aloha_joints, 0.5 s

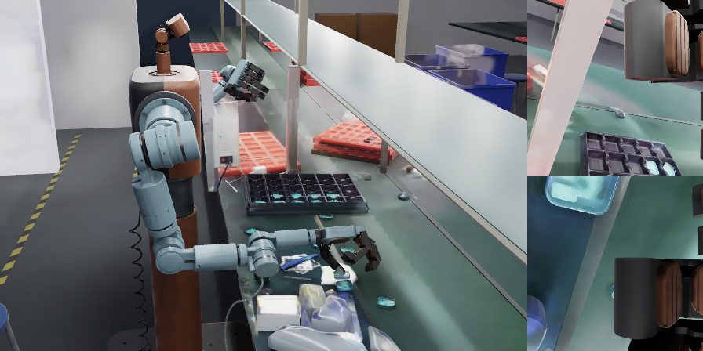R joints 101 -98 88 76 -165 -2 -59, 492 -356 45, 11 -44 -89, -93 27 -24, 58, tips -73 -69 112, -85 -135 118, -64 -152 116, -14 -81 62, 5 -92 53. L joints -86 -27 -134 76 -157 -109 -64, 344 493 348, 78 0 -63, 34 -84 42, 59, tips -74 72 109, -83 142 115, -60 153 113, -12 83 61, 8 92 53. Camera 40 -1768 853, 13 93 -34, 99 -14 0
[-1.507, -0.477, -2.344, 1.332, -2.745, -1.897, -1.122, 0.40, -0.074, 0.072, 0.109, -0.083, 0.142, 0.115, -0.060, 0.153, 0.113, -0.012, 0.083, 0.061, 0.008, 0.092, 0.053, 1.761, -1.717, 1.532, 1.335, -2.874, -0.029, -1.024, 0.40, -0.073, -0.069, 0.112, -0.085, -0.135, 0.118, -0.064, -0.152, 0.116, -0.014, -0.081, 0.062, 0.005, -0.092, 0.053]

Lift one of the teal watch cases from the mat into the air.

[-1.507, -0.477, -2.344, 1.332, -2.745, -1.897, -1.122, 0.41, -0.074, 0.073, 0.109, -0.083, 0.141, 0.115, -0.060, 0.152, 0.113, -0.012, 0.083, 0.061, 0.008, 0.092, 0.053, 1.765, -1.608, 1.495, 1.298, -2.828, -0.068, -0.951, 0.41, -0.073, -0.069, 0.111, -0.085, -0.135, 0.118, -0.065, -0.152, 0.116, -0.014, -0.081, 0.062, 0.005, -0.092, 0.053]
